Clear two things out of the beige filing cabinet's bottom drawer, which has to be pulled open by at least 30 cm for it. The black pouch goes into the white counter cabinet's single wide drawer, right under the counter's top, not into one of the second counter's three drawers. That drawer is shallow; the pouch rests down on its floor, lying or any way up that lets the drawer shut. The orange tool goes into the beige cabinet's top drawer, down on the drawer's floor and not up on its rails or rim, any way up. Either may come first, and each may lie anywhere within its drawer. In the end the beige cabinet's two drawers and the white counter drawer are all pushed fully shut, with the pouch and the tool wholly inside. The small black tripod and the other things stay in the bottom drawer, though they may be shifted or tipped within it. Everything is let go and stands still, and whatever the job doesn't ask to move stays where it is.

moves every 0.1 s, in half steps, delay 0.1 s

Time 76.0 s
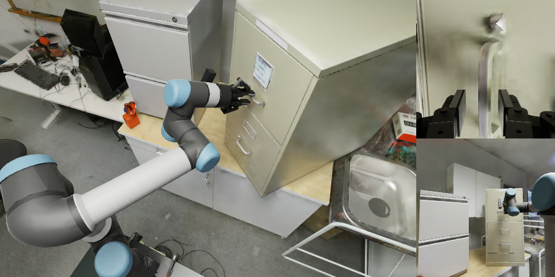C554 R531644399580545540540411521028

hold
hold
hold
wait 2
R500500500500500500486
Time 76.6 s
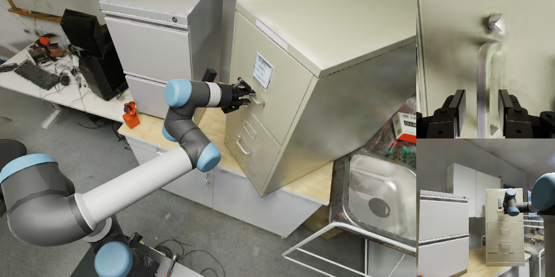C554 R532644400580545540540411521028

R502498500500500500486
R502498500500500500472
R502498500500500502472
R502500500500500502484
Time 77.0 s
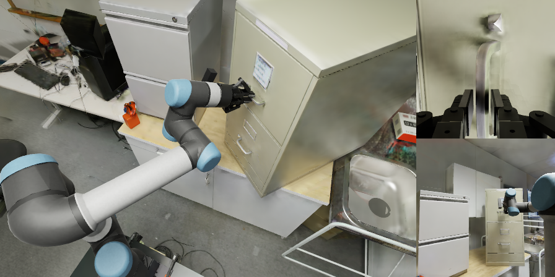C554 R532644400580545541540411520015

R502500500500500502486
R494502497500500500488
R494502497500500500488
R494502497500500500488
R496502497
R496502497
R496502497
R496502497
R487502492
R477502489
R453502476
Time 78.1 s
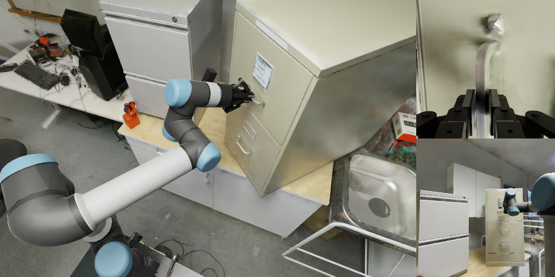C554 R531644399579545541540411520012

R432502465
R400502448
R375502435
R353502424
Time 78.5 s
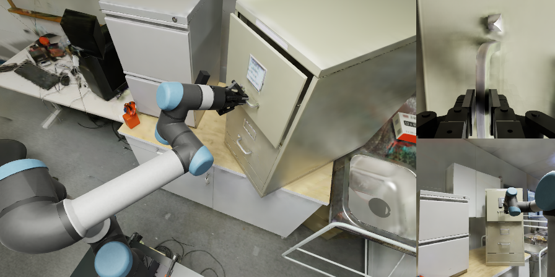C554 R524644396579545541540411520012

R340502416
R332502411
R326502409
R325502406
